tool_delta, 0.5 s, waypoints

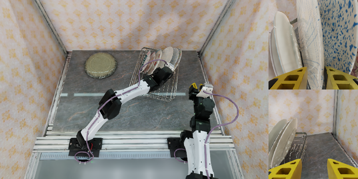R 370 715 428, 15 6 99, 98 7 -16, 30. L 197 792 582, 31 47 83, 80 34 -49, 20. Camera 971, 1 87 49, 100 -2 0

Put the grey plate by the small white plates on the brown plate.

R500500500499500500500 L505501509500503497480
